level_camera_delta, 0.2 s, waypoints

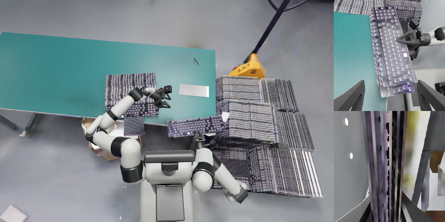R 237 1285 547, -8 -1 100, -1 100 1, 26. L 26 1010 618, 74 66 -9, -4 -8 -100, 58. Camera 1299, 1 87 49, 100 -1 0

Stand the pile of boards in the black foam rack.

R480467506520495504474 L503494502492497510501
